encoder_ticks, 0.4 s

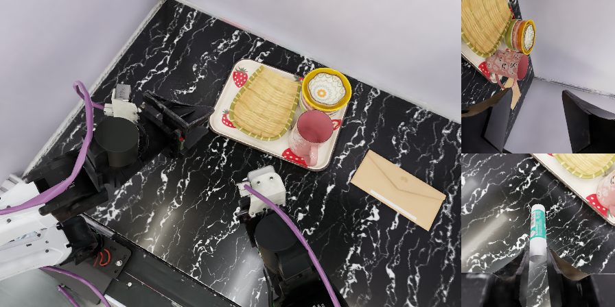R joints 53 78 57 -16 6 1, 248 -3 184, 57 57 -59, 73 -68 5, 19. L joints -26 57 40 -5 -16 -94, 330 162 251, 93 -14 -34, 33 -10 94, 60. Camera 148 1 766, 28 15 -95, 47 -88 0
2649,2938,2697,1869,2122,2064,19,1750,2694,2505,1993,1864,981,60

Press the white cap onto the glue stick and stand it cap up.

2669,3082,2903,1542,2090,2080,0,1749,2696,2528,1971,1866,973,60
